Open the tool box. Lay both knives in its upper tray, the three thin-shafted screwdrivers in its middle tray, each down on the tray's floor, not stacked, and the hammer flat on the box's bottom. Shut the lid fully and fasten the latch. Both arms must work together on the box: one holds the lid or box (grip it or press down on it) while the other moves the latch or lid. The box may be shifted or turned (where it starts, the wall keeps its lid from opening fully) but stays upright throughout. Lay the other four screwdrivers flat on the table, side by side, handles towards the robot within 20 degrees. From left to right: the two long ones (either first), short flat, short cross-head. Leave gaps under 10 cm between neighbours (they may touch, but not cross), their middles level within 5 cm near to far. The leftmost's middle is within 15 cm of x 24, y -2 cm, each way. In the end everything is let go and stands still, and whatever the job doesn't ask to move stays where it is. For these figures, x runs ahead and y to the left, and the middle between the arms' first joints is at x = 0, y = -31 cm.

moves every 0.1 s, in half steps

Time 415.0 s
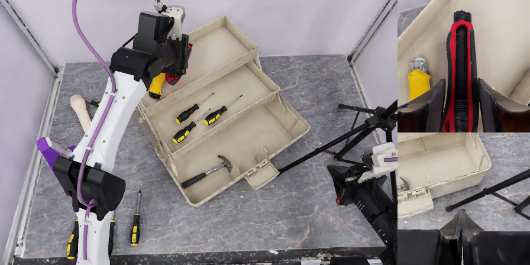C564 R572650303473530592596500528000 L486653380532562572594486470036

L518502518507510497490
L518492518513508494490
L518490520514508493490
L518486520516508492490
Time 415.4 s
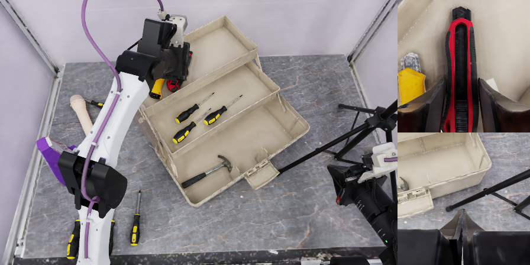C564 R572650303473530592596500528000 L486659380532566568594486469036

L517466521520508491490
L517472516518506491490
L516478515516506492490
L516484515516506492490
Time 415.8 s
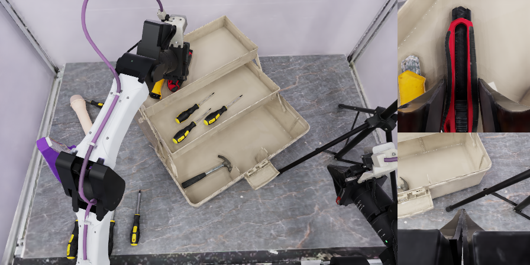C564 R572650303473530592596500528000 L487659381533564570594486469036

L516488515514506493490
L516492515513506494490
L516492515511506495490
L516492515511506495490
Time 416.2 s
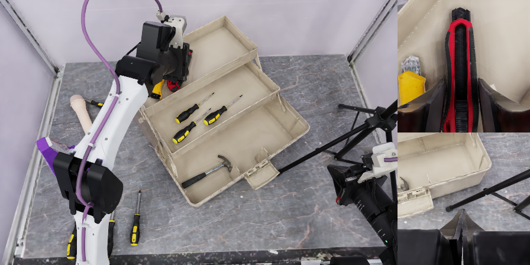C564 R572650303473530592596500528000 L487659381533562571594486469036

L516490515509506496490
L516490515509506496490
L516490515509506496514
L516490515509506496514
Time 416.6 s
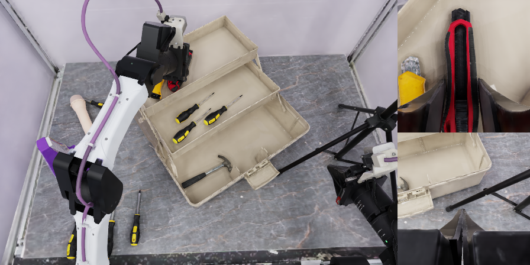C564 R572650303473530592596500528000 L487659381534562571594486468041

L513490514509506496514
L511494510507504497500
L507500505
L503504501
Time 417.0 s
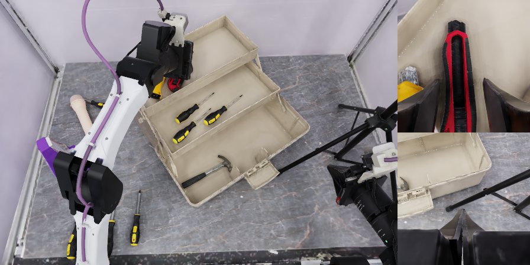C564 R572650303473530592596500528000 L488658383536558573593485465049

hold
hold
L499504498
L499504498
L499504498
L499504498
L499504498
L499504498
hold
hold
L499504498
hold
L499504498
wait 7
L497490495
L493480490
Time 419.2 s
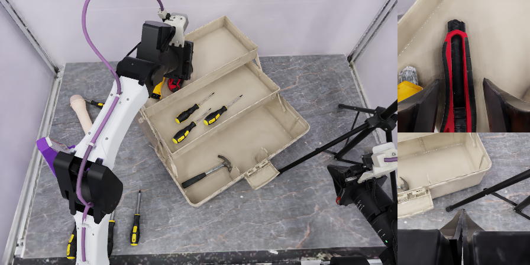C564 R572650303473530592596500528000 L488658382536559572593485465049

L486454476
L481424465
L472394456504498498500
L465366446504496498500
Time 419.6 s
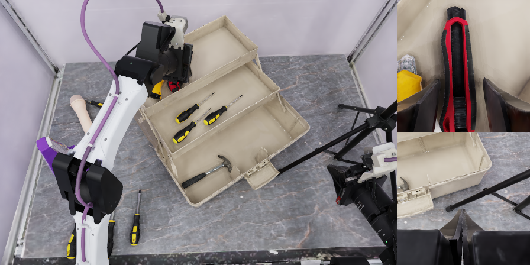C564 R572650303473530592596500528000 L487658379535563569593485466049

L469368457509496496500
L450370460510484493500
L428390457507474492500
L405408459502462490500
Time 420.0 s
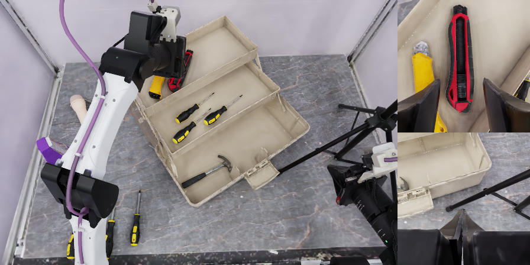C564 R572650303473530592596500528000 L482647374533563570594485470049

L392420460501452488500
L408436466501458488500
L409446468499456489500
L411450467499454489500
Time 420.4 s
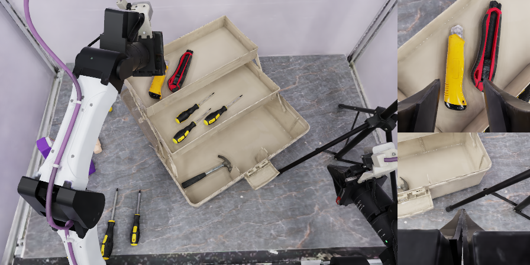C564 R572650303473530592596500528000 L469642371521564574598482488049

L423454473499460489500
L413452466499456489495
L406444465501452488495
L420448467502458490500
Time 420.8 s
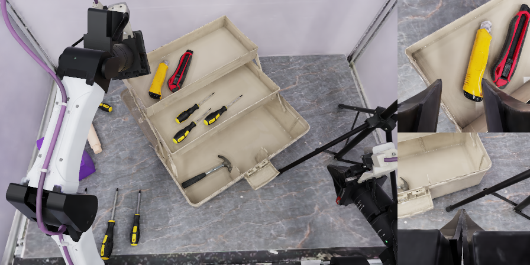C564 R572650303473530592596500528000 L458641369510567574598479507045

L411450467502454490500
L407456467500452491500
L420460472500460491500
L412468478502458490500
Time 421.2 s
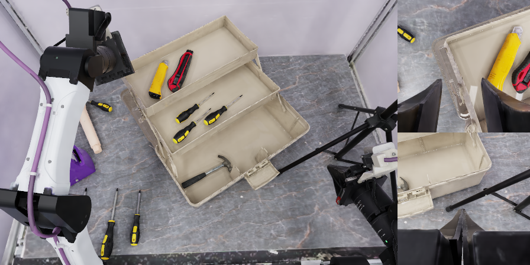C564 R572650303473530592596500528000 L447642366498571571594478525044

L409474486505456491500
L418474490507458492500
L412486493504456494500
L412496496501456493500
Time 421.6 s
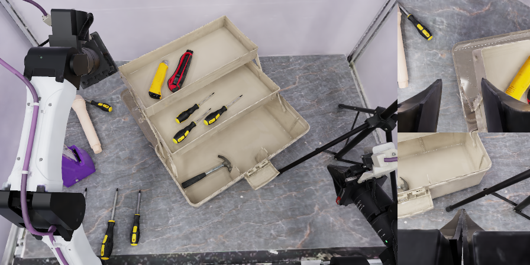C564 R572650303473530592596500528000 L436643366488572568588476541044

L415500498501458493500
L409512504499456494500
L407522509499454494500
L416522509499458494500
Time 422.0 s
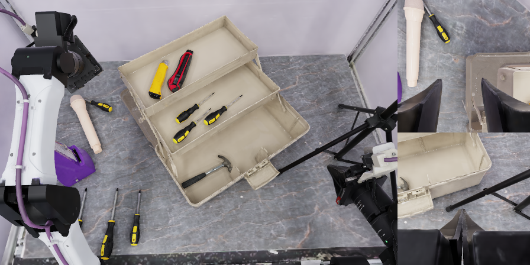C564 R572650303473530592596500528000 L423648367478575562578475557044

L419526512499458494500
L423530515500458496500
L438518514503464496500
L450530520504466498495
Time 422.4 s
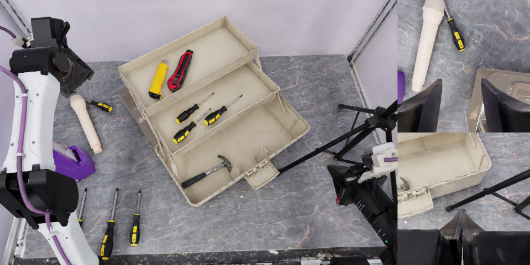C564 R572650303473530592596500528000 L414657369471579554568477570044

L458536524505468497495
L467528524508474498500
L467546529506472499500
L465562530504472500500
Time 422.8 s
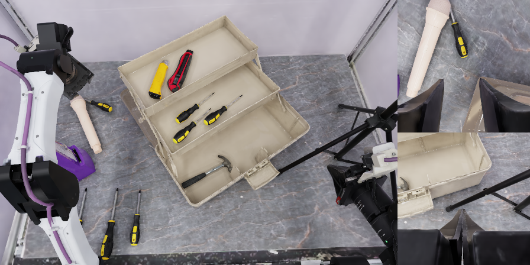C564 R572650303473530592596500528000 L412664371468580551561476576040

L467552529504474500500
L466560532504472500500
L466556532504472500500
L465546530507474501500
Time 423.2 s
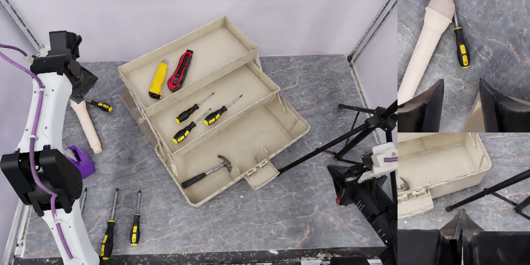C564 R572650303473530592596500528000 L410676375465581546554477581040

L468542526505476502500
L469532524505476502500
L470524521506478504500
L472516520508480503500
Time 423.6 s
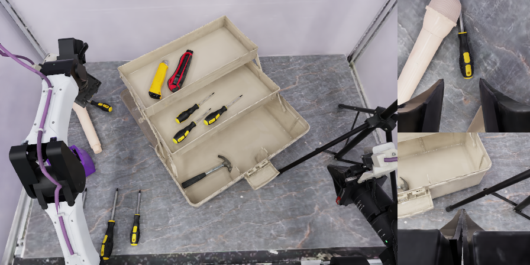C564 R572650303473530592596500528000 L409685377463583541549480585040

L472500520511482504500
L473488522513484505500
L474488519511484504500
L473494517509486505500
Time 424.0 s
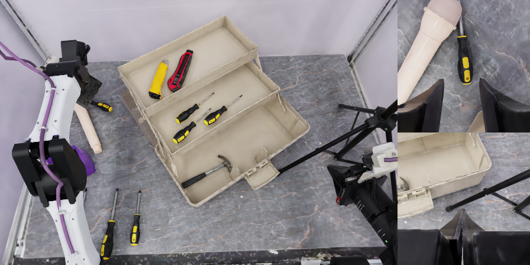C564 R572650303473530592596500528000 L408688378462583541546479586040

L473496517509486505500
L473494517509486505500
L473484517509486505500
L474480515509488505500
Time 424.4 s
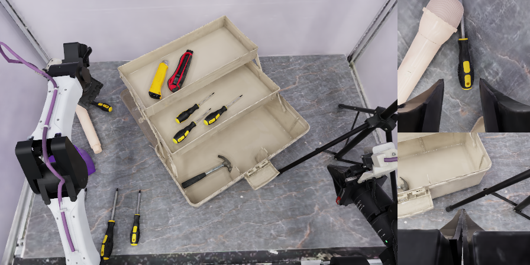C564 R572650303473530592596500528000 L408691379461583540544479587040

L475474512509488505500
L477472507509490505500
L477472507509490505500
L477472507509490505500
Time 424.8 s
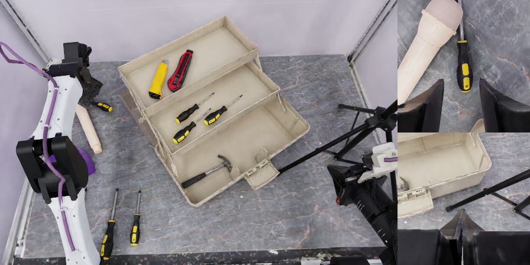C564 R572650303473530592596500528000 L407691380461583540543479588040

L481472507509490505500
L486474507508494503500
L494482505505496502500
L501488502
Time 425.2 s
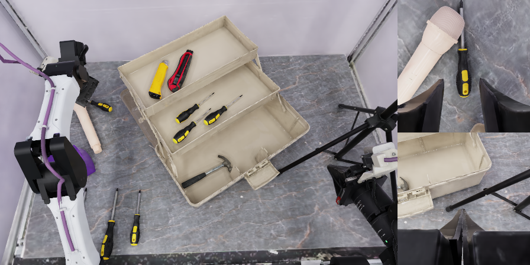C564 R572650303473530592596500528000 L404689380458581540540477589040

L503490501
L502494499
L504494500
L502494499
L502494499
L502494499
L502494499
L502494499
L502494499
L502494499
L502494499
L502496499
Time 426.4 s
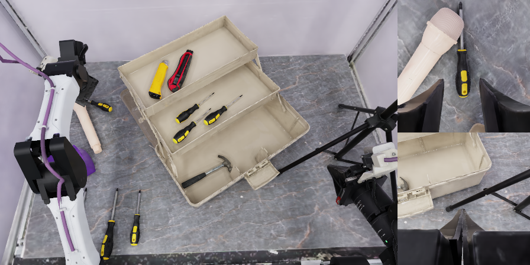C564 R572650303473530592596500528000 L404688380457581541540476589040

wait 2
L502504499
L502506499
L502506499
L504514500
L505524502
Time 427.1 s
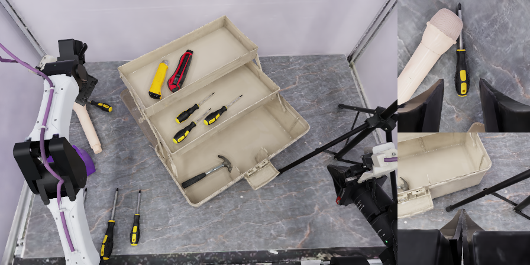C564 R572650303473530592596500528000 L404687381457581541540476588040

L507548505496498502500
L511568508
L509560509
L504574509496496502500
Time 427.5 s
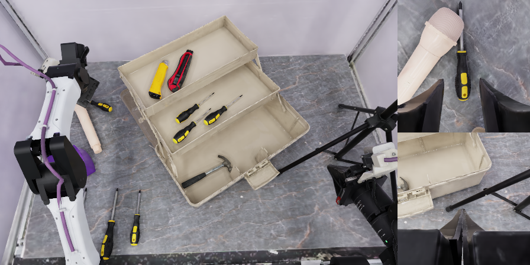C564 R572650303473530592596500528000 L404691381457580541540476588040

L506578513495494503500
L505582511494494501500
L505588511492496502500
L504586509492496502500
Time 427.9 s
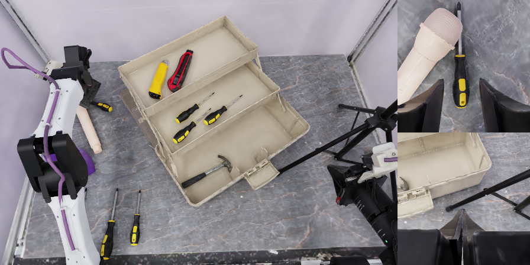C564 R572650303473530592596500528000 L404695383457580542539475589040

L503580507492498502500
L504574505492498502500
L504574503492498502500
L504576500492498502500
